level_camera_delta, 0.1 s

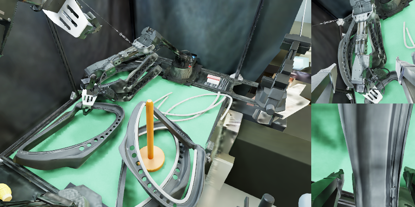R -341 675 690, -26 97 3, 9 5 -99, 65. L -171 175 508, 30 47 83, 69 50 -53, 67. Camera 723, 0 68 73, 100 -1 0

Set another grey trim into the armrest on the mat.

R504495499501499499502 L500500500500500500501
